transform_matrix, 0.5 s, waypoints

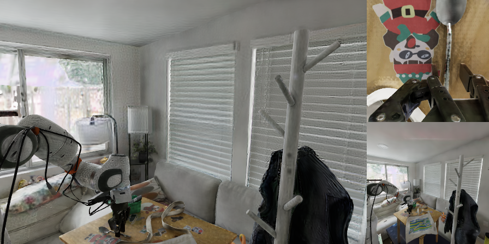R 454 142 19, 0 0 -100, 89 45 1, 35. Camera -49 -727 631, 71 70 -13, 70 -71 2
matrix: -0.450 0.893 0.004 0.454 0.893 0.450 0.004 0.142 0.002 0.005 -1.000 0.019; gripper: 0.035

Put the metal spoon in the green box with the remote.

matrix: -0.450 0.893 -0.001 0.454 0.893 0.450 0.006 0.142 0.006 0.002 -1.000 0.018; gripper: 0.000
